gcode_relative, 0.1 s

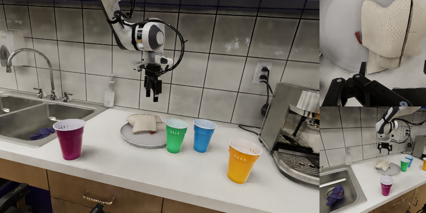R 704 -99 283, 2 -2 -100, 79 62 0, 87. Camera -15 -265 476, 94 16 -29, 20 -98 9

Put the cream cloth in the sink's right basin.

G91 G1 X0.1 Y-0.2 Z0.4 A0.0 B0.0 C0.0 S86.6
